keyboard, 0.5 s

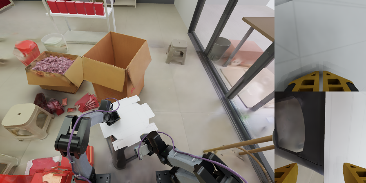R 53 838 270, -48 74 47, -35 -66 67, 52. L -126 839 432, 40 84 36, 78 -52 36, 0. Camera 1345, 1 77 63, 100 -2 0

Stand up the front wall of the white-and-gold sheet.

R> a9 r9 w25 k1 e1 x10 L> a1
